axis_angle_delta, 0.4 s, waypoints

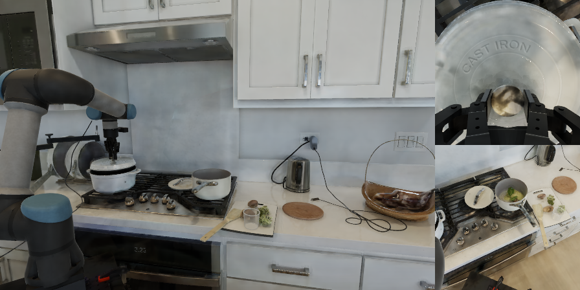R 283 580 227, 0 -1 -100, 28 -96 1, 36. Camera 52 -829 512, 54 82 -17, 84 -55 -1

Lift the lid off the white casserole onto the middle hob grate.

position: 12.8 3.6 1.0; rotation: 0.03 -0.03 1.00 7.9; gripper: 0.0
